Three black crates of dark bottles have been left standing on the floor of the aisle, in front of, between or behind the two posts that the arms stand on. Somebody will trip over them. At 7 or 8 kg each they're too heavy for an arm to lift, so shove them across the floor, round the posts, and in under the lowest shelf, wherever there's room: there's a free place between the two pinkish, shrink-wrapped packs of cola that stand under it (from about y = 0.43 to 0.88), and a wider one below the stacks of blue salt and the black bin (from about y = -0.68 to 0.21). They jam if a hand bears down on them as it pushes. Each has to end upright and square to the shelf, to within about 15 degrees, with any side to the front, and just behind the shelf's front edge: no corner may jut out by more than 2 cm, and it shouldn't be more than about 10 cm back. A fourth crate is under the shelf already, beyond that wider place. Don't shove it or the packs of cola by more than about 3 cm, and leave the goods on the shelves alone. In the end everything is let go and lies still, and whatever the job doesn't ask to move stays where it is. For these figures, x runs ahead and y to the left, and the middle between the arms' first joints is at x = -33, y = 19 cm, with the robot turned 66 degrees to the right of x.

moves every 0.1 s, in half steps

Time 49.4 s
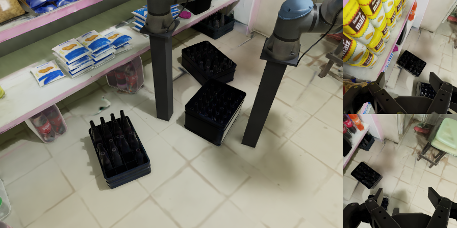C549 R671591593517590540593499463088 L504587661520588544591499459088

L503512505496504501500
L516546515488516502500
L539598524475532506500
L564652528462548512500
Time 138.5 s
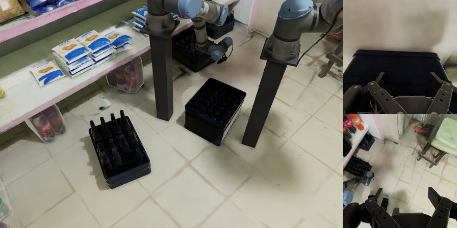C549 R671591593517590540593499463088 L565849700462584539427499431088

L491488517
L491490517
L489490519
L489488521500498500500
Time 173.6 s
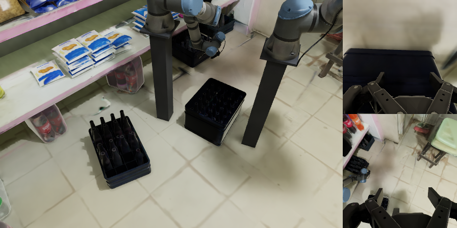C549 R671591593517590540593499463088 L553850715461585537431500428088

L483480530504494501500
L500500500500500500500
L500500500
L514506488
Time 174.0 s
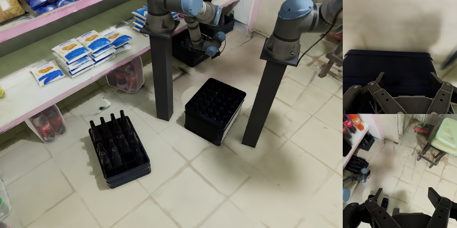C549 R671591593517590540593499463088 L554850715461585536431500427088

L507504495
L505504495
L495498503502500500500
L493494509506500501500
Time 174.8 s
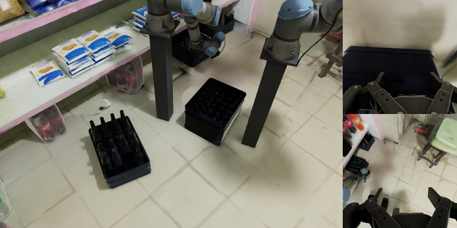C549 R671591593517590540593499463088 L552849716461584538431501427088

L491488519
L486486522
L486484524
L484484526
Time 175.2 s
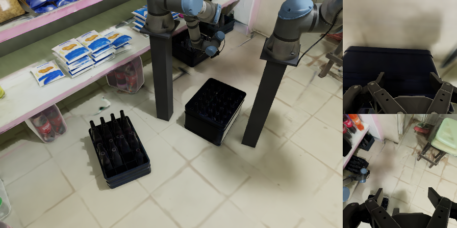C549 R671591593517590540593499463088 L552848715461584537432501427088

L500500500500500500500
L500500500
L513506482
L509502491
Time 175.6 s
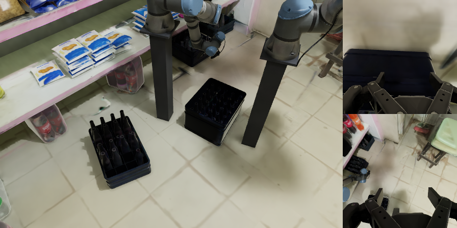C549 R671591593517590540593499463088 L553849714461584537432501427088

L507502497
hold
hold
hold
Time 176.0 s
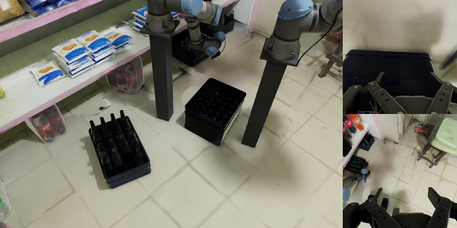C549 R671591593517590540593499463088 L554849714461584537431501427088

hold
L495496503504500501500
L491494509506502501500
L486490512506502501500
L486492512
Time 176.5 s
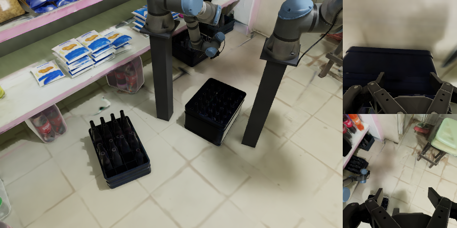C549 R671591593517590540593499463088 L552848715461583540431502428088

L486490512
L491486519
L489486517
L487484520
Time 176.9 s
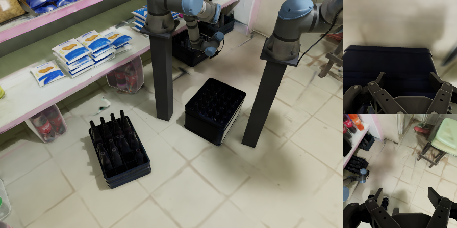C549 R671591593517590540593499463088 L551848716462584539430502428088

L487484520
L484484524
L500500500500500500500
L500500500
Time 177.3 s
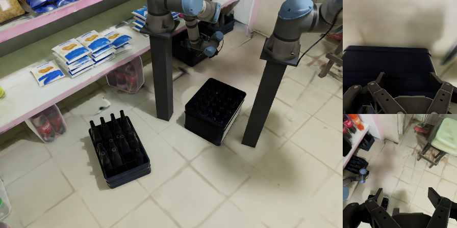C549 R671591593517590540593499463088 L550848716462584539430501429088

L512506490
L511504496
L502500500502500500500
L493492509504500499500
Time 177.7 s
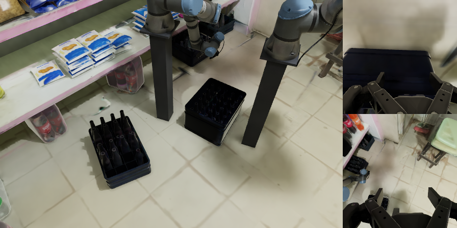C549 R671591593517590540593499463088 L551848715462584539430502428088

L488490512
L488488514
L491486519
L491486519
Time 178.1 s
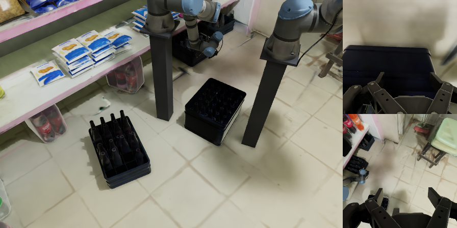C549 R671591593517590540593499463088 L549847716462584540430502429088

L486484522
L484482526
L484482528
L500500500500500500500
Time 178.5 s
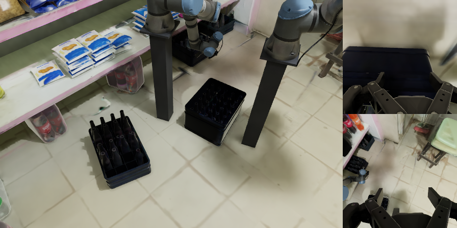C549 R671591593517590540593499463088 L549847715462584539429502429088

L500500500
L514506490
L511502496
L505504495
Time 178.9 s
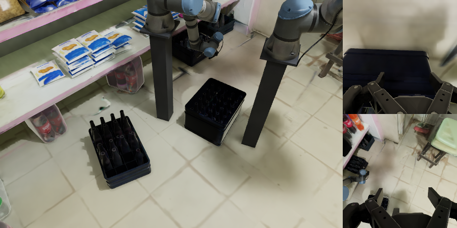C549 R671591593517590540593499463088 L550848714463584540429502429088

hold
L511504510502498500500
L518510515
L524514518504498501500
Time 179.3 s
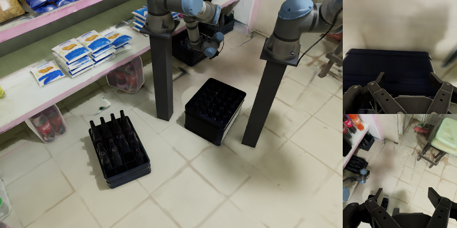C549 R671591593517590540593499463088 L552849716462583540430502429088

L508506513
L498498512
L488490512
L491486519
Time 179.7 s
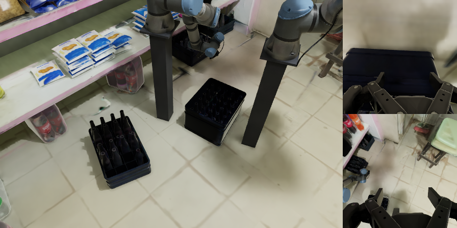C549 R671591593517590540593499463088 L551849718462583540430503428088

L491486517
L491488517502498500500
L491488517
L489486521
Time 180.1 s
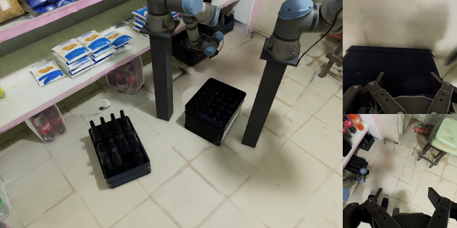C549 R671591593517590540593499463088 L550849718462583540430502428088

L500500500500500500500
L500500500
L502502490
L504498501
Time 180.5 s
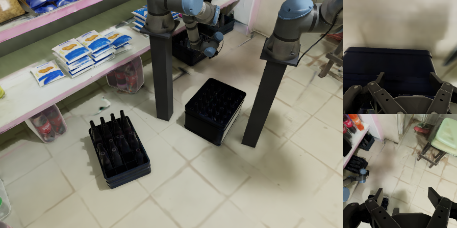C549 R671591593517590540593499463088 L550849717462583540430502428088

hold
L499494506
L494492511
L489488517
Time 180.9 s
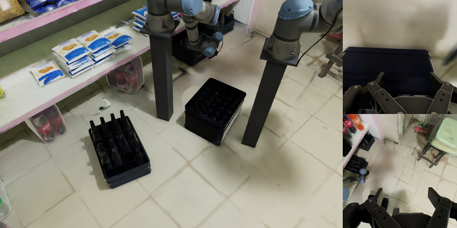C549 R671591593517590540593499463088 L549849717462583540430502428088

L491488519
L489486519
L486484522
L500500500500500500500
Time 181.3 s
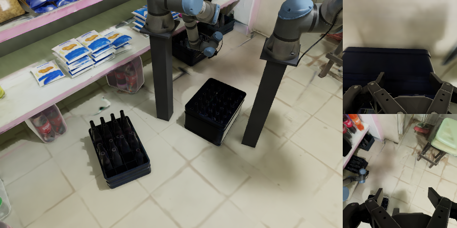C549 R671591593517590540593499463088 L548848717462584539430501429088

L500500500
L505500495
L504498503
hold
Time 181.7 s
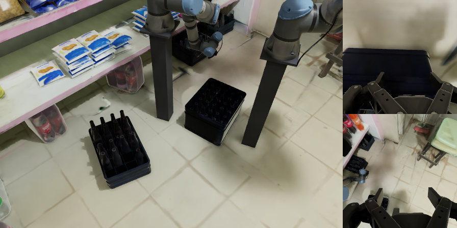C549 R671591593517590540593499463088 L549849717462584539430501429088

L499494508504498499500
L494492511506498499500
L490490515
L488490514
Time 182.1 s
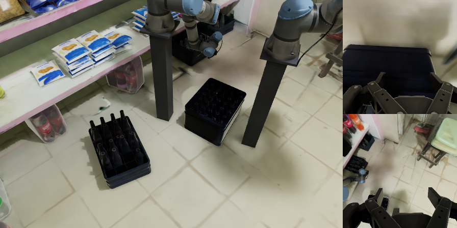C549 R671591593517590540593499463088 L548848718462583541430504429088

L485488516
L481486519
L478484525
L475480529
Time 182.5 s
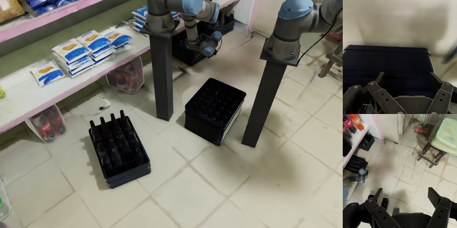C549 R671591593517590540593499463088 L548848717462583540430503429088

L477482529
L500500500500500500500
L500500500
L513502496
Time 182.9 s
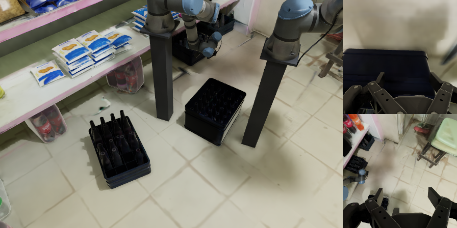C549 R671591593517590540593499463088 L547848716462584540429502429088

L506496503
L506500499
L509504505502500500500
L520506517504498499500
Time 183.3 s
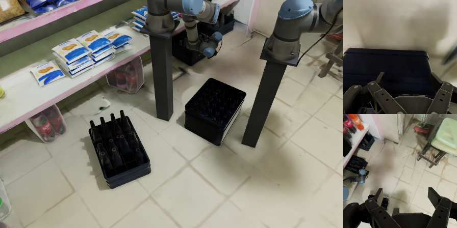C549 R671591593517590540593499463088 L549848717462583541430503429088

L524510518
L510504514
L496496512
L488490512
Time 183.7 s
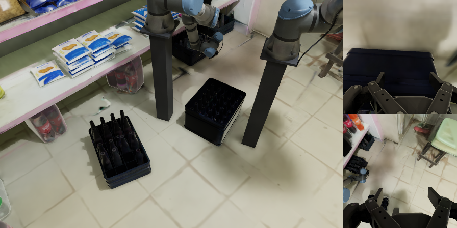C549 R671591593517590540593499463088 L550849719462583541430504428088

L489486519
L491488519502498498500
L491488517
L489486519
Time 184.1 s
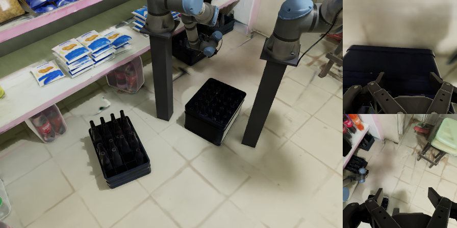C549 R671591593517590540593499463088 L549848721463583541430504428088

L486484522
L486484522
L500500500500500500500
L500500500
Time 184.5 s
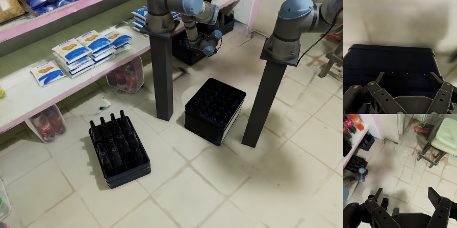C549 R671591593517590540593499463088 L549847721463583541430504428088

L505508470
L508504487
hold
L499494508502500502500
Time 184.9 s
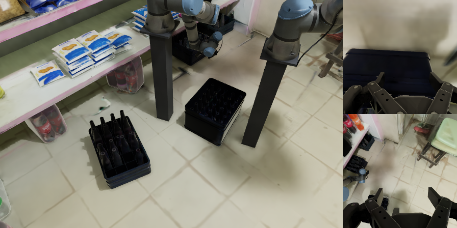C549 R671591593517590540593499463088 L549848718463583541430504429088

L492492511
L490490515
L488490512500498500500
L491486519
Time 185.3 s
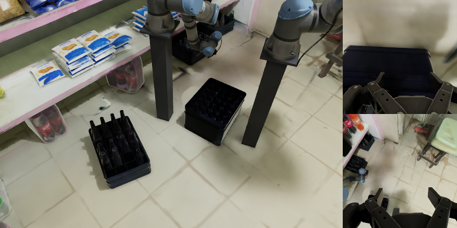C549 R671591593517590540593499463088 L547848719462583541430503428088

L491486519
L489488519
L487486520
L487486520
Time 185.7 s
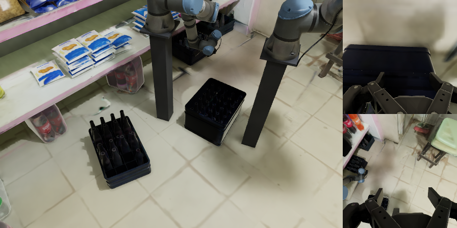C549 R671591593517590540593499463088 L547847720462583540430503429088

L484484526502496500500
L482482526
L500500500500500500500
L500500500
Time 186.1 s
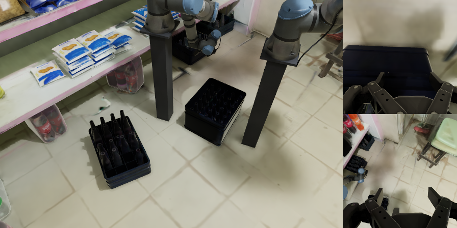C549 R671591593517590540593499463088 L546847720462584539430502428088

L511504494
L507504493
L505504495
L497496504502498498500
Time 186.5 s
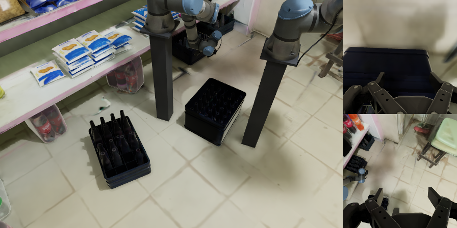C549 R671591593517590540593499463088 L547847719462583540430503429088

L493492509505498497500
L488490514
L489486519
L489488517
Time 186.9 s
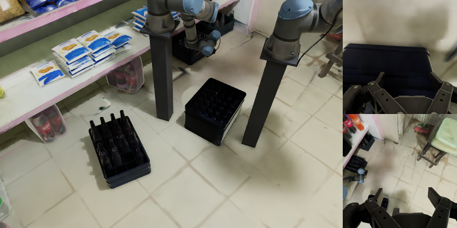C549 R671591593517590540593499463088 L545847720463583541430504428088

L489486519
L484484522
L482480526
L482482527
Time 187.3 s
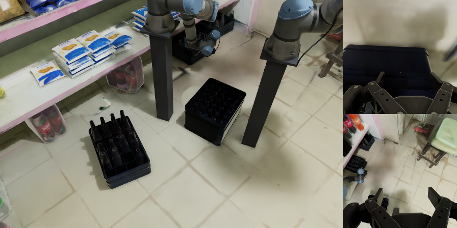C549 R671591593517590540593499463088 L545846720463584540430504429088

L500500500500500500500
L500500500
L512504490
L509500495
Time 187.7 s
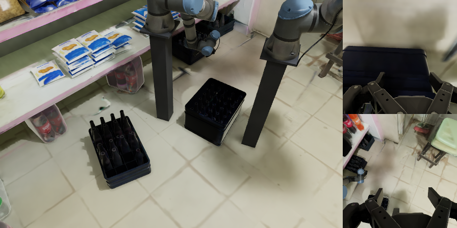C549 R671591593517590540593499463088 L545847719463584540430504429088

L507502497
hold
L507506505
L516514513504500501500
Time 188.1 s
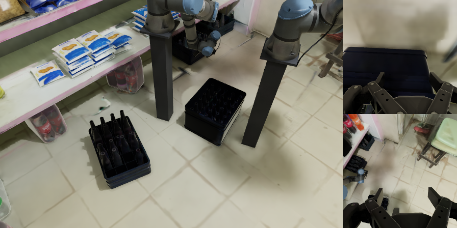C549 R671591593517590540593499463088 L546847719463584541430504429088

L522518518
L515514510
L503504509
L493496509502498500500
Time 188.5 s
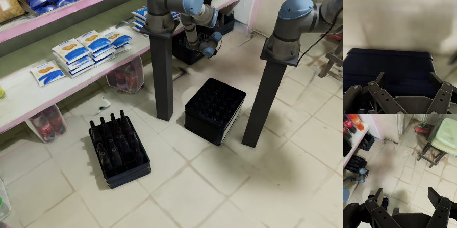C549 R671591593517590540593499463088 L548849721463583542430505429088

L488492512
L488490514
L488490514
L489486517
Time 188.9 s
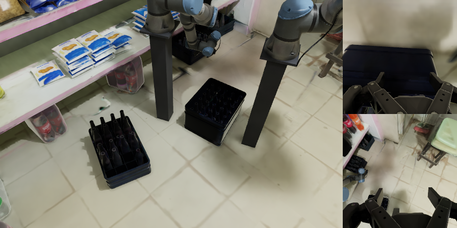C549 R671591593517590540593499463088 L546849723463583542430505428088

L489486519500498500500
L484484522
L484484522
L500500500500500500500
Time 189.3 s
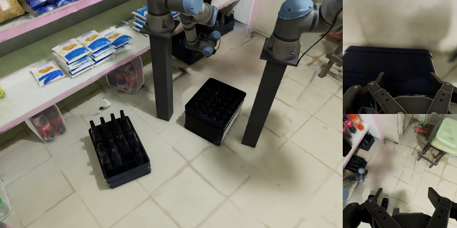C549 R671591593517590540593499463088 L546849722463583541430504429088

L500500500
L511506494
L509502497
L500500498502500498500
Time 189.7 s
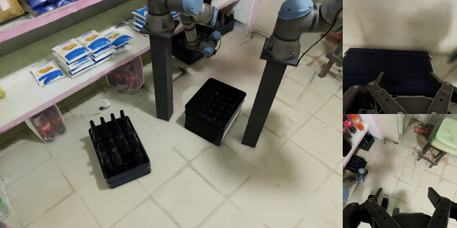C549 R671591593517590540593499463088 L547849721462583541430504429088

L493494509505500497500
L490490515
L489488519
L489488517
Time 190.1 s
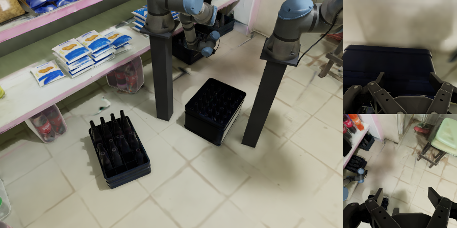C549 R671591593517590540593499463088 L545849723464583542430506429088

L487486518
L484482522502496500500
L480480527
L482482527
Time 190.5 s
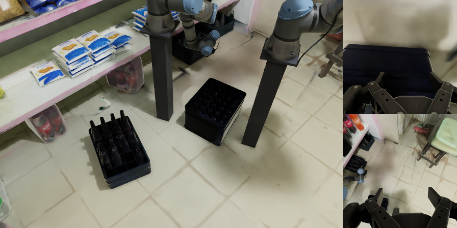C549 R671591593517590540593499463088 L544848721463583541431505428088

L482486536
L500500500500500500500
L500500500500500500500
L505500491
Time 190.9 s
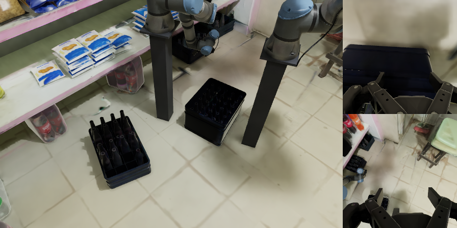C549 R671591593517590540593499463088 L544847723464583541430505428088

L507498495
hold
L510502512
L520508517504500501500
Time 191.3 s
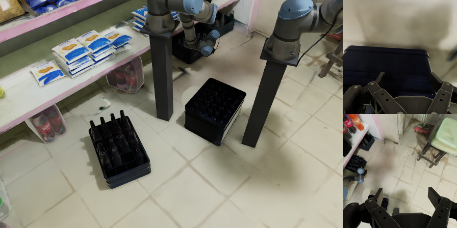C549 R671591593517590540593499463088 L545848724464583542431506428088

L521512520
L508506511
L495498509
L488492510
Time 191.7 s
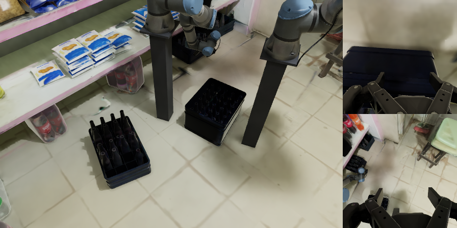C549 R671591593517590540593499463088 L546849725463583543431506428088

L487488516
L489486517
L485486518
L482484522
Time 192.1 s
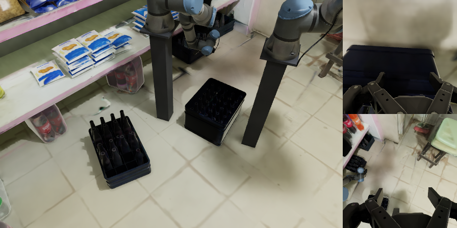C549 R671591593517590540593499463088 L545848726464583542430506429088

L480482525
L500500500500500500500
hold
L512506490
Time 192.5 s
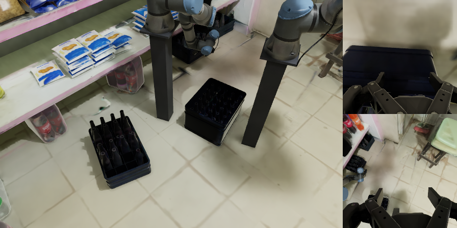C549 R671591593517590540593499463088 L544849726464583542430505429088

L511504494
L509504495
hold
L495496505504498501500
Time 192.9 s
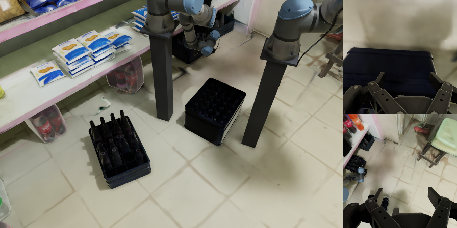C549 R671591593517590540593499463088 L545849725464583542430505429088

L491494509
L488490512
L486492512
L488488514
